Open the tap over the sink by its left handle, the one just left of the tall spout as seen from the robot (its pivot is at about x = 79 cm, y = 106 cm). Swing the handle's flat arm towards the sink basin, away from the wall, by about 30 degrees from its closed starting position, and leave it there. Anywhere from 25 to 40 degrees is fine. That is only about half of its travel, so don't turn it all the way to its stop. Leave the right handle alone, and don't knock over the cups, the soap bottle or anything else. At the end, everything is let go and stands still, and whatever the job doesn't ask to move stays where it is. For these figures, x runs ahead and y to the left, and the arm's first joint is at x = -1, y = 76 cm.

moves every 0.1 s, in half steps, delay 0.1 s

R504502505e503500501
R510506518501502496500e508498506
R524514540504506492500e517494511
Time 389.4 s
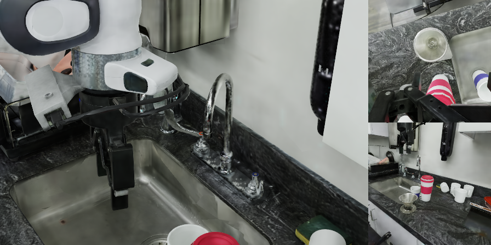C533 R473637399498599488464510593086e372565347

R538522567508510487500e527492518
R548532596511516482500e541488526
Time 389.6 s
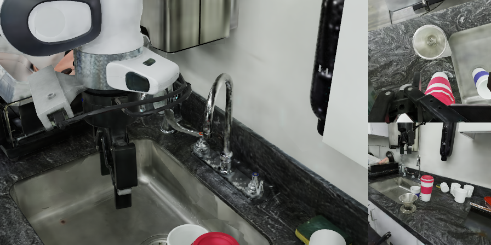C533 R475638401500599489465510593086e372565347

R553542624514520480500e552486535
R556550646518522479500e561486542
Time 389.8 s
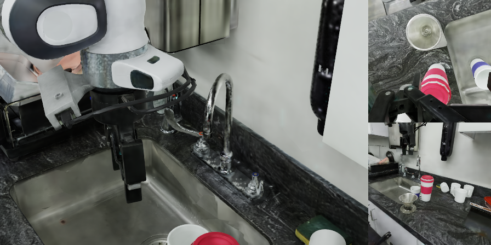C533 R479640408505600491468510594086e375564349

R555556665524526479500e568488551
R551560679529528480500e573490558
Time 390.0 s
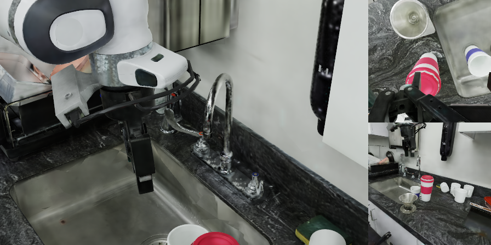C533 R483643418510599496474507596086e379563352

R543562693534530482500e577494565
R531562703539530484500e578498568
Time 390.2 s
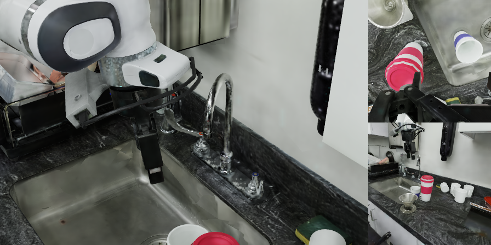C533 R487648431516599502480501598086e384562356

R517562710544532487500e580502574
R505562712548532492500e579506577
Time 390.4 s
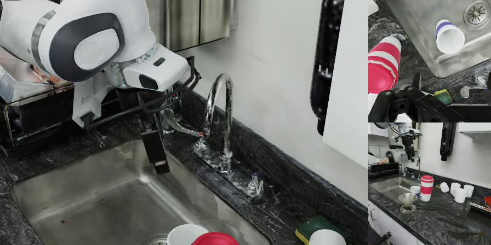C533 R489653446522597511487492599086e389562360

R490560711550534498500e576512580
R476558703552532503500e575518582
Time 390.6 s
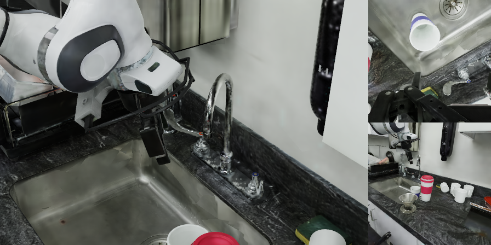C533 R488657461526594521493481598086e394563365

R466552696553532507500e570522582
R457546682553532512500e565526579
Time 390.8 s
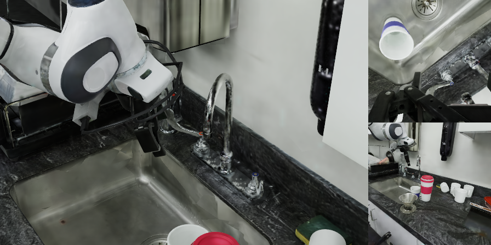C533 R486662476528591531500468595086e399564371

R451542667551530514500e560528577
R447536649548528517500e554530570
